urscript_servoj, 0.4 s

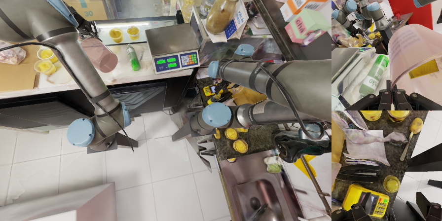R joints -99 -81 -148 -54 86 -214, 203 -492 11, -25 -3 -97, -42 90 8, 81. L joints -68 -133 -65 231 63 -168, 571 263 141, -56 -69 -47, -55 73 -41, 4. Camera -116 4 751, 29 -12 -95, -15 -99 8
servoj([-1.7308, -1.4098, -2.5795, -0.9370, 1.4992, -3.7412]) # right
rq_move(19) # right
servoj([-1.1904, -2.3220, -1.1379, 4.0307, 1.1058, -2.9309]) # left
rq_move(244) # left

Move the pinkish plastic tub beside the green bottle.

servoj([-1.1504, -2.4531, -1.0185, 3.8050, 1.0405, -2.8638]) # left
rq_move(254) # left
